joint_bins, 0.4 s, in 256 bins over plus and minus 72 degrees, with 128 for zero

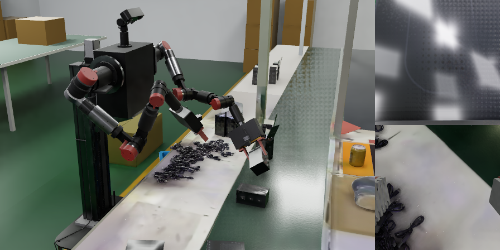R joints 139 -99 -76 -105 18 127 -40, 437 -192 218, 41 46 -79, 74 -67 0, 69. L joints -130 -121 116 -47 7 52 56, 650 -18 79, 57 -40 -72, -80 -5 -60, 68. Camera 943 -1741 856, -32 88 -34, 94 34 0

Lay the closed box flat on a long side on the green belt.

128 128 128 128 128 128 128 254 127 124 122 137 137 122 76 237
